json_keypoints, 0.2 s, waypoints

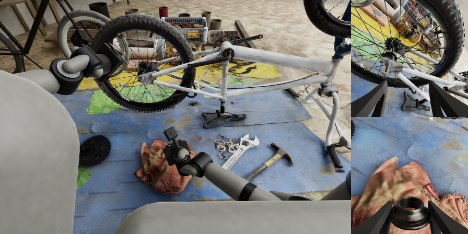R 502 94 149, 68 46 -57, 56 -83 0, 43. L 618 260 508, 93 -17 -33, 10 -74 66, 50. Base. Camera 63 58 794, 70 1 -72, 0 -100 -1
{"right": {"points": [420.4, 39.6, 217.8, 484.4, 120.5, 149.1, 519.6, 68.5, 149.3]}, "left": {"points": [507.3, 281.1, 548.5, 621.9, 234.4, 531.6, 615.0, 285.9, 485.3]}, "base": [0.0, 0.0, 0.000]}

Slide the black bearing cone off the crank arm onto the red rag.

{"right": {"points": [414.5, 42.9, 205.0, 479.9, 121.9, 136.6, 512.2, 75.6, 137.2]}, "left": {"points": [507.2, 281.2, 548.5, 621.9, 234.5, 531.7, 615.0, 286.1, 485.4]}}
